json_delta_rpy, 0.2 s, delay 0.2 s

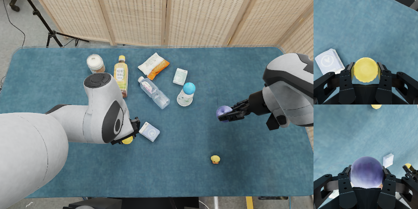R 434 -230 161, -8 59 -80, -67 56 48, 50. L 325 128 84, -23 -14 -96, -53 85 1, 42. Camera 174 5 842, 37 3 -93, 10 -99 1

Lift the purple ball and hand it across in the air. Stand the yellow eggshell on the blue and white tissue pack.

{"right": {"position": {"x": -12.1, "y": 24.1, "z": 10.4}, "rotation": {"roll": 7.5, "pitch": 2.0, "yaw": -1.1}, "grip": 0.11}, "left": {"position": {"x": 13.3, "y": -21.3, "z": -2.4}, "rotation": {"roll": -0.3, "pitch": 0.3, "yaw": 2.2}, "grip": 0.03}}
